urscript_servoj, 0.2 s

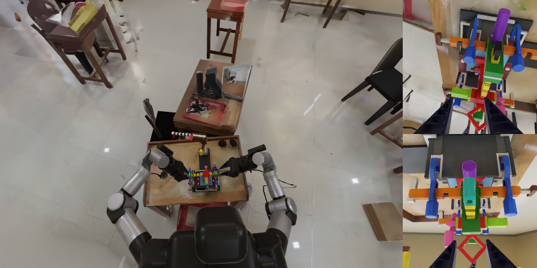R joints -45 -39 13 -75 -90 86 19, 430 -99 192, 1 70 -71, -100 1 -1, 32. L joints -64 56 -44 -85 101 82 -47, 405 108 217, -10 -44 -89, 98 10 -16, 35. Camera 51 19 1338, 50 -1 -87, -4 -100 -2
servoj([-0.7924, -0.6794, 0.2305, -1.3025, -1.5706, 1.5082, 0.3305]) # right
rq_move(175) # right
servoj([-1.1250, 0.9835, -0.7758, -1.4907, 1.7589, 1.4370, -0.8264]) # left
rq_move(168) # left

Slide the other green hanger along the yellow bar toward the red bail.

servoj([-1.1748, 0.9798, -0.8025, -1.4947, 1.7048, 1.4632, -0.8050]) # left
rq_move(166) # left
